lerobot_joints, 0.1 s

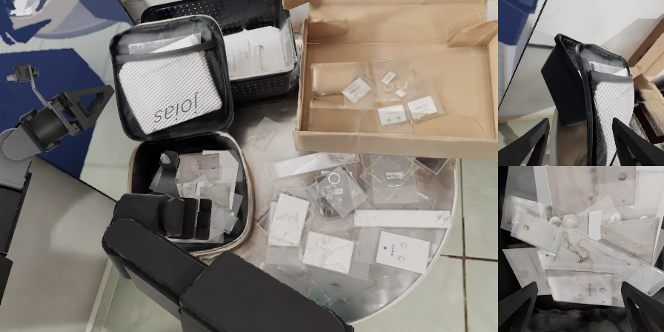R joints -57 2 88 -66 -83 -62 55, 478 26 40, 15 0 -99, 5 -100 1, 89. L joints 43 -9 3 34 49 -32 -35, 675 187 130, 76 -59 -26, -28 -66 69, 65. Camera 378 -206 750, 28 16 -95, 14 -98 -13
{"right_j1.pos": -57.2, "right_j2.pos": 1.8, "right_j3.pos": 88.3, "right_j4.pos": -66.2, "right_j5.pos": -83.1, "right_j6.pos": -62.0, "right_j7.pos": 55.0, "right_grip.pos": 89, "left_j1.pos": 42.6, "left_j2.pos": -9.4, "left_j3.pos": 2.9, "left_j4.pos": 34.1, "left_j5.pos": 48.9, "left_j6.pos": -32.5, "left_j7.pos": -34.8, "left_grip.pos": 65}

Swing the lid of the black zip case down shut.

{"right_j1.pos": -58.2, "right_j2.pos": 2.2, "right_j3.pos": 88.4, "right_j4.pos": -67.7, "right_j5.pos": -83.1, "right_j6.pos": -63.2, "right_j7.pos": 56.2, "right_grip.pos": 90, "left_j1.pos": 43.7, "left_j2.pos": -8.8, "left_j3.pos": 2.4, "left_j4.pos": 32.5, "left_j5.pos": 48.0, "left_j6.pos": -32.4, "left_j7.pos": -33.9, "left_grip.pos": 66}
